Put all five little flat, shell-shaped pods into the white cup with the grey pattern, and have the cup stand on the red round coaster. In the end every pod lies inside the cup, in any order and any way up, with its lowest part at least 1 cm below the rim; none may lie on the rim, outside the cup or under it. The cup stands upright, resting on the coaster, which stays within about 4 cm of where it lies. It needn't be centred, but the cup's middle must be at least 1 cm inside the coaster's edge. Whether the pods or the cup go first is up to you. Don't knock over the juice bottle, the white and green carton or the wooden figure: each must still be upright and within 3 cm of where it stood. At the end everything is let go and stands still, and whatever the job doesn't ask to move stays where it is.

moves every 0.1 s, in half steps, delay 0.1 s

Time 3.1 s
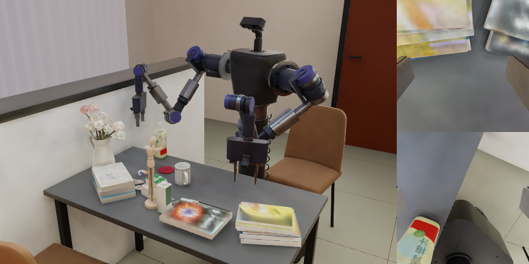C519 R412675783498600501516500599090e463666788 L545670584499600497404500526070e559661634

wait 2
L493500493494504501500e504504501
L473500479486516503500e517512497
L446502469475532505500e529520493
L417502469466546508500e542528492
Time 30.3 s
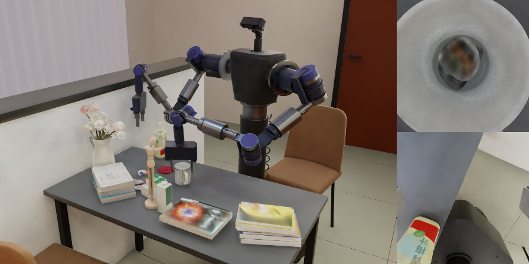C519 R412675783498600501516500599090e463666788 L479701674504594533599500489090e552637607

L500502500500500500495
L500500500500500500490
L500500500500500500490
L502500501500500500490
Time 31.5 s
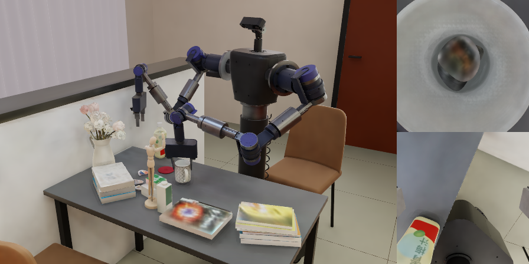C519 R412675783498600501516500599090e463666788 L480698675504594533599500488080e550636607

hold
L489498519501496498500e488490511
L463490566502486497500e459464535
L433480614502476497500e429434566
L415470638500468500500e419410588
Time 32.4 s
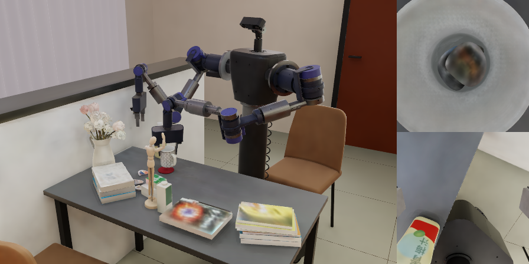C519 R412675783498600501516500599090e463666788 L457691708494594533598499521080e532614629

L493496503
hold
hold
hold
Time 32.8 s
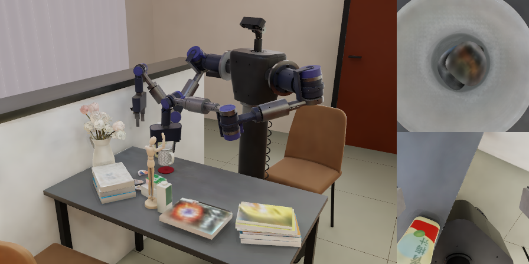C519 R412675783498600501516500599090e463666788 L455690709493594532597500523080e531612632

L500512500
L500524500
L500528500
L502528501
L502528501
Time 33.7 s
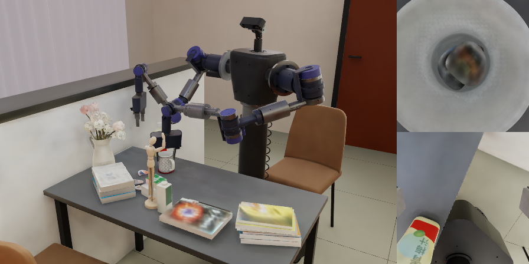C519 R412675783498600501516500599090e463666788 L455700708493594532597500523080e532617633

L500506500
hold
L500502500500500500514
L500502500500500500510
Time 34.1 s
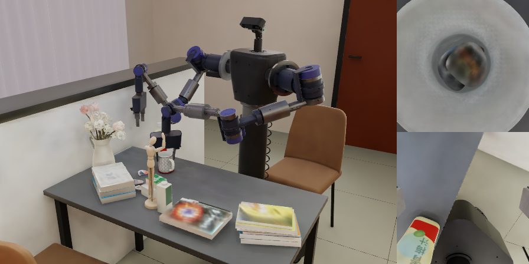C519 R412675783498600501516500599090e463666788 L455701709492594532597500524083e532617633

hold
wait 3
L499488502
L500476500
L500472500e495476487
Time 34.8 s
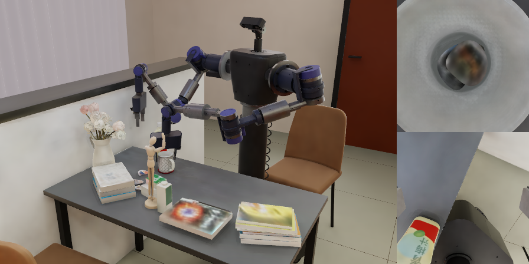C519 R412675783498600501516500599090e463666788 L455700709493594532597500523090e532616633

L500472500e495474487
L498470499
L498470499
L498472499
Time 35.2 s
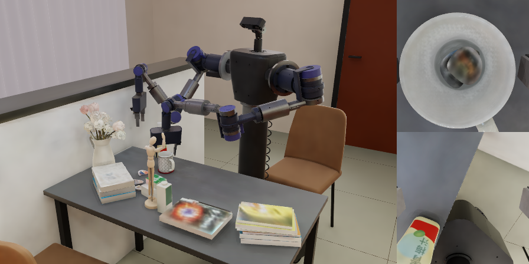C519 R412675783498600501516500599090e463666788 L455694709493594532597500523090e531612632

L500478500
L500478500
L500472500
L500480500
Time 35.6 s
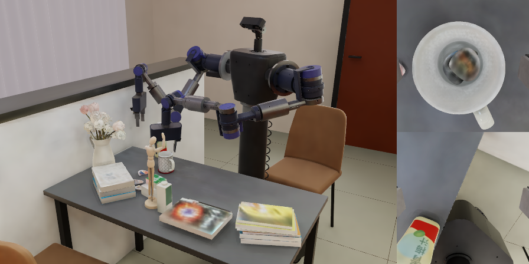C519 R412675783498600501516500599090e463666788 L455689709493594532597500523090e530610631

L499492497
L501500498
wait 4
L495484482498500503500e500486486
L486444435487500508500e500446457
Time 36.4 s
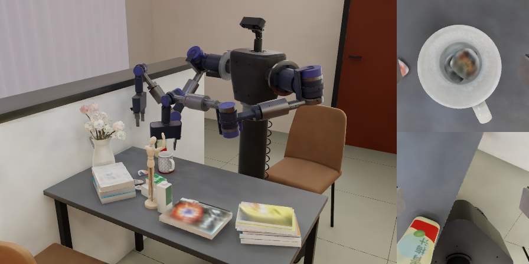C519 R412675783498600501516500599090e463666788 L455687709492595532597500523090e530606629

L480392376477500513500e505396424
L486352331470500516500e521356401
L504332308467496517500e542336391
L527330309467492514500e563334395
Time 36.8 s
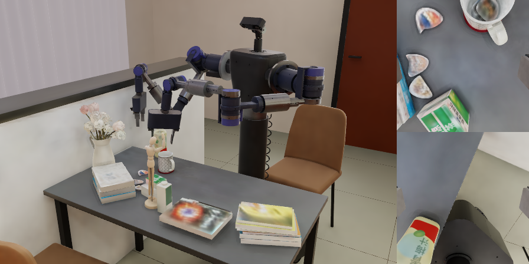C519 R412675783498600501516500599090e463666788 L453663681484597515597513522090e533585614

L546348328471490512500e576352412
L549382366480492508500e573388431
L536426418488494504500e551434460
L514470468494498501500e519474486
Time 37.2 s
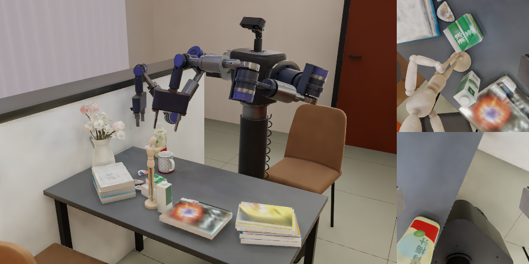C519 R412675783498600501516500599090e463666788 L461636649476597496594524524090e546559597

L503494495
hold
hold
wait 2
R500488500500500500478
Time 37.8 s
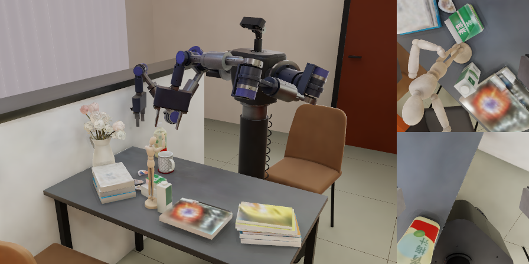C519 R412675783498600501516500599090e463665788 L463633647476597494594524524090e548556596

R500476500500500500478
R500484500500500500492
R500494500
R500500500e506496487
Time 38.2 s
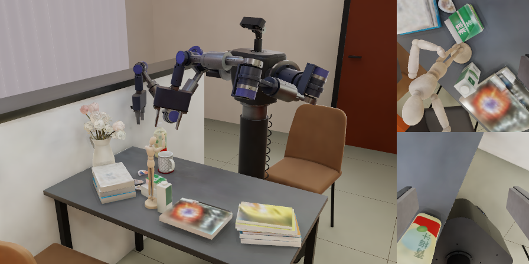C519 R412672782498600500516500599069e461664787 L463633647476597494594524524090e548556596

Re506496487
hold
hold
hold
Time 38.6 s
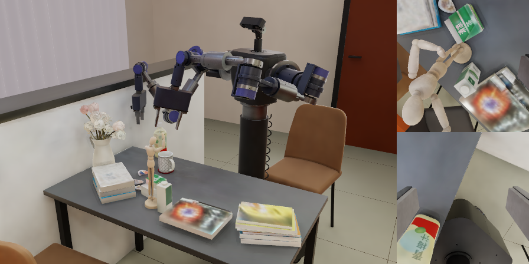C519 R412672783498600501516499599068e461664786 L463633647476597494594524524090e548556596

hold
R494504484502494501500e504498493
R484512441504480505500e514498483
R476524385505466511500e527498470
R481536331503454514500e538496461
R504544290500448514500e546494456
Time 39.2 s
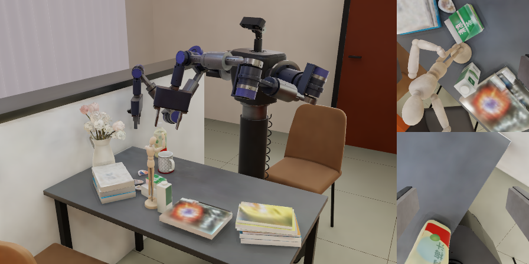C519 R408676766492600503499497600068e465663782 L463633647476597494594524524090e548556596

R531548278497448512500e546494456
R555548293493454510500e542494463
R561540334493464507500e536494471
R545526398496478502500e522496481
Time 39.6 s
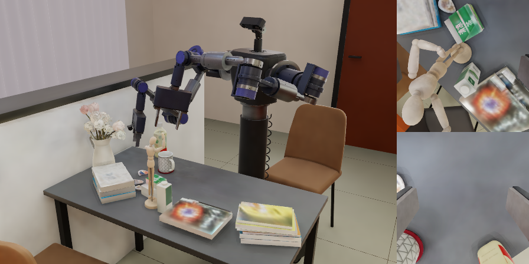C519 R414686722484599496465498594068e473662774 L463633647476597494594524524090e548556596

R520510460499492502500e508496491
R503500492
hold
hold
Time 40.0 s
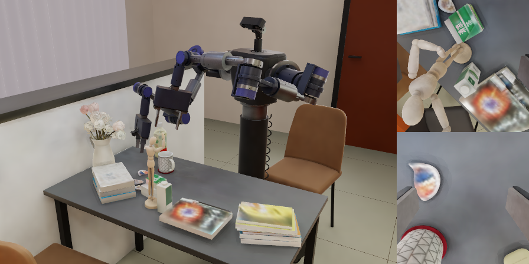C519 R419688713484598493458500591068e476661772 L463633647476597494594524524090e548556596

hold
R500502478499492502500e496498499
R502510429496472507500e483492496
R509522379492452512500e472488495
R517538357492444512500e460484495
R523550366493448507500e457480495
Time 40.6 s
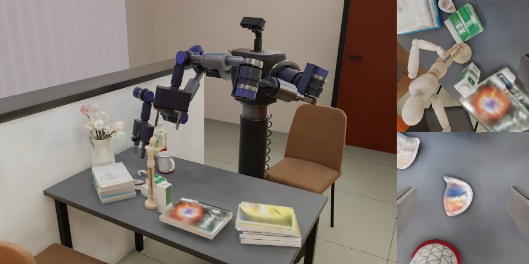C519 R421692694481597485437500578068e472660771 L463633647476597494594524524090e548556596

R522548399494460506500e462484499
R512534443496476502500e476490500
R502514479499490502500e490496501
hold
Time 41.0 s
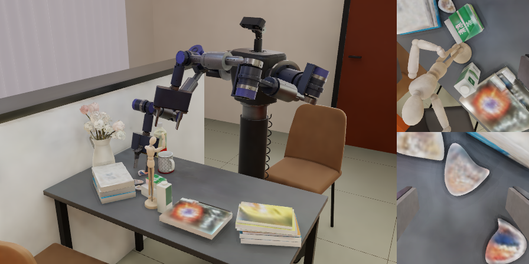C519 R425700676483596476420501560068e466657771 L463633647476597494594524524090e548556596

hold
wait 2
R493520496e500500500
R481560485e502500501
R478568485e502500501
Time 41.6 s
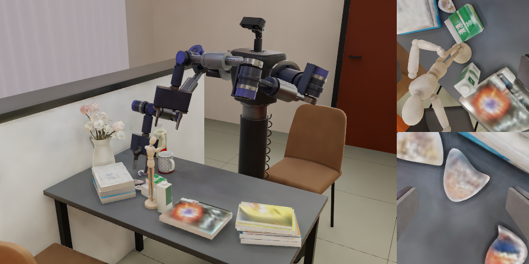C519 R424703674483595476419501559068e465657771 L463633647476597494594524524090e548556596

R492536494e500500500
R498508499
hold
hold
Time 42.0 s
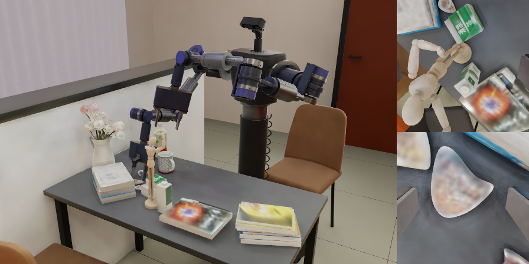C519 R422711674483596476419500559068e466657771 L463633647476597494594524524090e548556596

hold
R501508498
R501514498
R499518497
R498518496
R498516496
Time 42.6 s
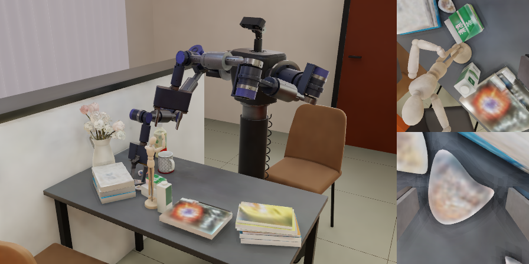C519 R421713673482595476420500559068e466657771 L463633647476597494594524524090e548556596

R499514497
R498508499500500500495
R500502500500500500495
R500500500500500500491
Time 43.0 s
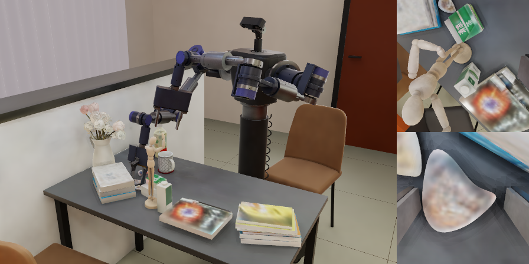C519 R420715673482595476420500560064e466657771 L463633647476597494594524524090e548556596

R500500500501500498491
R500500500500500500491
R500500500500500500491
R500500500500500500491
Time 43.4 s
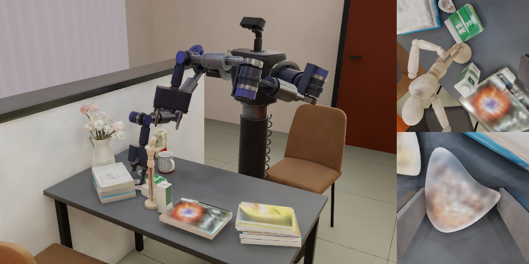C519 R420715673483596476420500560054e466657771 L463633647476597494594524524090e548556596

R500500500500500500495
R500500500500500500495
R503488502500500500495
R504476505500500500506
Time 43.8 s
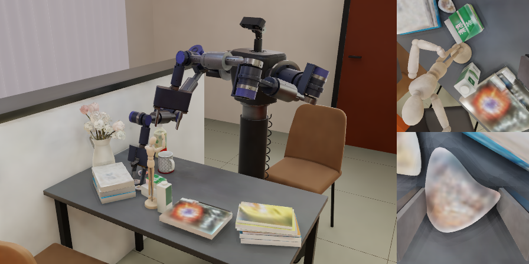C519 R421715673483596476420500559054e466657771 L463633647476597494594524524090e548556596

R504472508
R504474508
R504480505
R502490501
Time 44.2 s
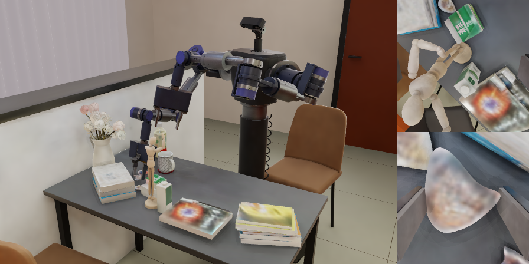C519 R422710674483596476419500559054e466657771 L463633647476597494594524524090e548556596

hold
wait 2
R505498503502502497500e498498499
R519490515505506489500e493490493
R537478527511510481500e487482487
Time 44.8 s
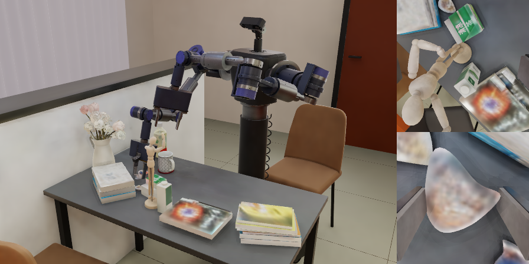C519 R423709675484596478420501560054e465657771 L463633647476597494594524524090e548556596

R553464540518512473500e480472479
R565446551524514468500e476462474
R570430561528514466500e475458473
R574416569531514465500e475454473
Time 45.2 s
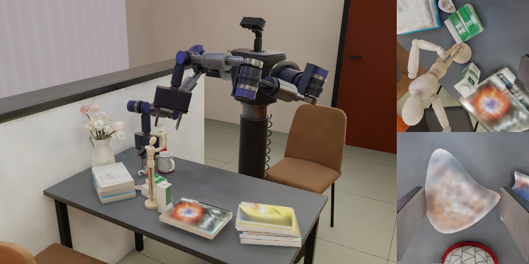C519 R436700685504600493428507569054e461651767 L463633647476597494594524524090e548556596

R571404574534512467500e475454473
R562396576533508472500e478454476
R553396572531506475500e480458479
R540408563528504480500e482464483
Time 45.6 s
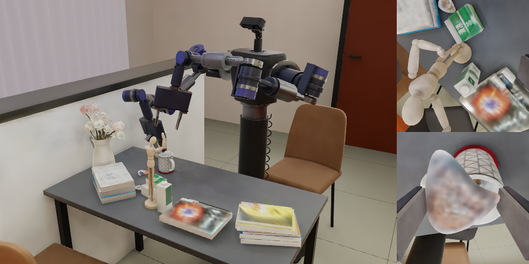C519 R450680701527595517435505576054e457642761 L463633647476597494594524524090e548556596

R525428548521502487500e487472487
R514456529512500493500e493484493
R505482511e497494498
R499496502
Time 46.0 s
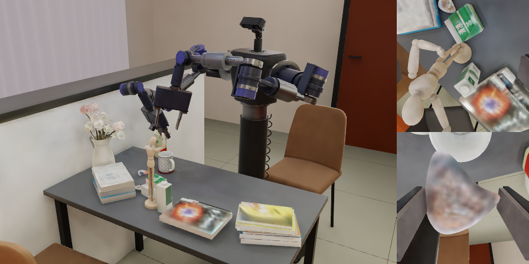C519 R456667710535589528437500577054e454637759 L463633647476597494594524524090e548556596

hold
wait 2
R499542497e507518507
R499620497e523550523
R501636503e527556528
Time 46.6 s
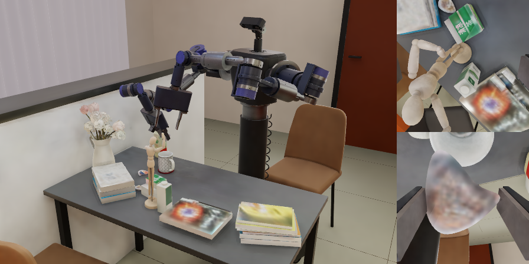C519 R455674710535589528436501577054e455638760 L463633647476597494594524524090e548556596

R502570504e514530514
R502516501
hold
hold
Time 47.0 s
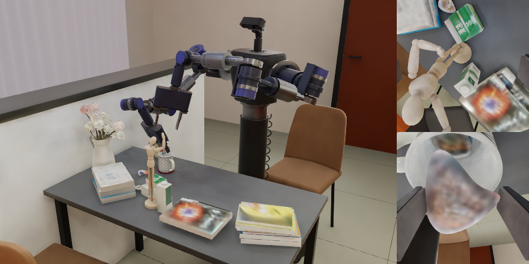C519 R454688711535589529437500578054e457645763 L463633647476597494594524524090e548556596

hold
R504500498
R506502494
R503508495
R501514498
R500510500500500500514
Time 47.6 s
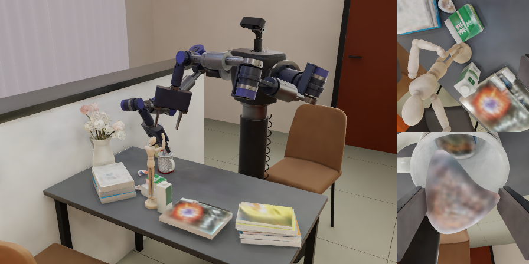C519 R455688710535589528437500578054e458645763 L463633647476597494594524524090e548556596

R500502500500500500508
hold
hold
hold
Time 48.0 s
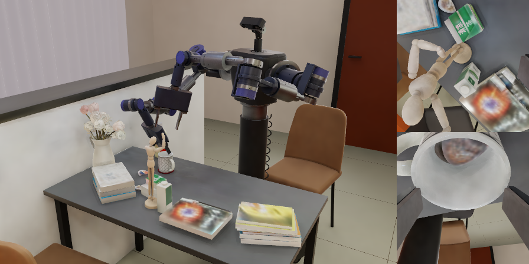C519 R455689709535589528437501578062e458645763 L463633647476597494594524524090e548556596

hold
hold
R500488500500502500495
R500478500500502500495
R500472500500500500491
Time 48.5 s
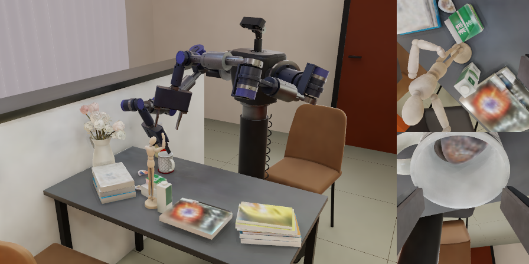C519 R455688710536589528437500578059e458645763 L463633647476597494594524524090e548556596

R500470500500500500491
R500472500500500500491
R500472500500500500491
R500470500500500500491
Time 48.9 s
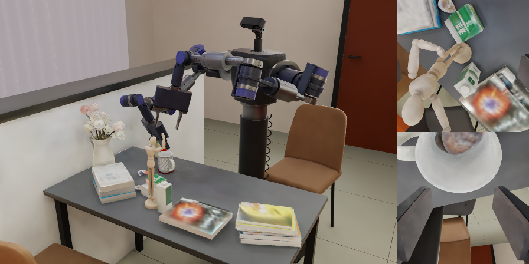C519 R455682710535589529438500578045e457643762 L463633647476597494594524524090e548556596

R498470499500500500491
R498484499500500500491e508494491
R501496498500500500491e509500494
R503500499500500500491
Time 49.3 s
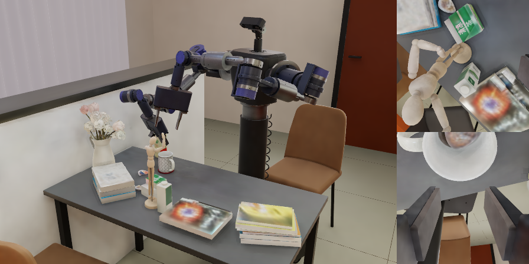C519 R455677709535589528438500578032e457641760 L463633647476597494594524524090e548556596

R500500500500500500491
R500500500500500500491
R500500500500500500491
R500500500500500500491
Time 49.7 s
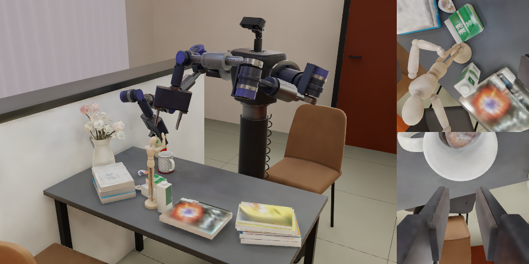C519 R455677709535589528438500578018e458641760 L463633647476597494594524524090e548556596

R500500500500500500492
R500500500500500500494
R500500500500500500495
R500500500500500500495
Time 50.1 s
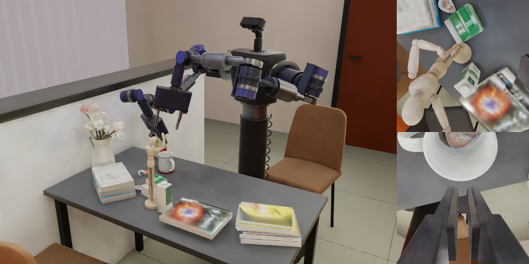C519 R455677709535589528438500578004e458641760 L463633647476597494594524524090e548556596

hold
hold
hold
R496506495498500503500e500502500
R487522477493500510500e502504501
